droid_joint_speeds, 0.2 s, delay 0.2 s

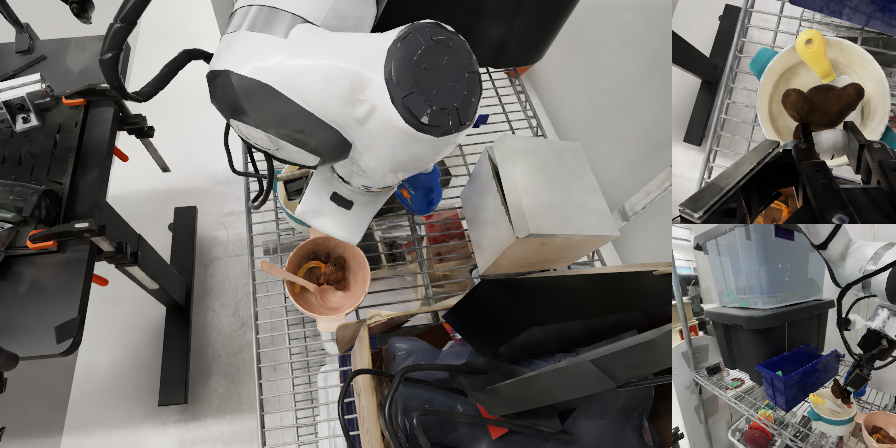R joints -14 62 0 -61 18 105 51, 692 -92 110, -20 36 -91, 94 32 -8, 28. Camera 689 -403 611, 2 45 -89, 100 -6 0

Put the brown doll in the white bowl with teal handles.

[0.01, 0.02, -0.02, 0.04, 0.03, -0.04, 0.00, 1.00]
